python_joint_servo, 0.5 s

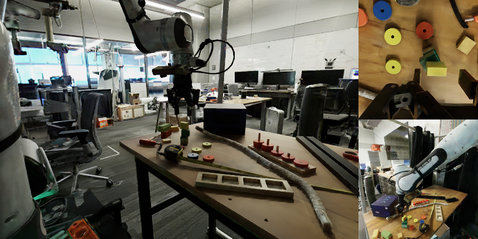R joints 9 13 15 -117 -4 130 14, 534 237 128, -1 -1 -100, -22 98 -1, 51. Camera 62 -300 259, 63 75 -21, 76 -65 -2
arm.servo_j([0.163, 0.228, 0.265, -2.051, -0.070, 2.271, 0.251])
arm.gripper.move(0.051)

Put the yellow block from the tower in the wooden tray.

arm.servo_j([0.168, 0.248, 0.264, -2.036, -0.077, 2.286, 0.261])
arm.gripper.move(0.050)
